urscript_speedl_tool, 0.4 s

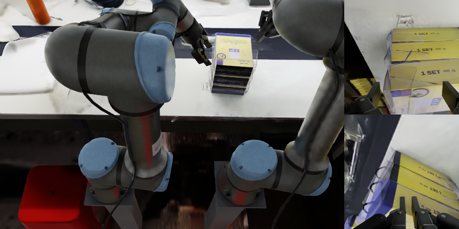R 347 824 867, -46 87 -14, 40 6 -91, 10. L 141 812 759, 56 83 -5, 10 -1 99, 81. Camera 997, 0 85 53, 100 0 0

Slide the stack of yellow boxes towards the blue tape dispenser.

speedl(in_tool([0.017, 0.032, 0.041, 0.16, -0.08, 0.36]), a=5) # right
rq_move(239) # right
speedl(in_tool([0.032, 0.029, 0.036, 0.00, -0.02, 0.00]), a=5) # left
rq_move(106) # left
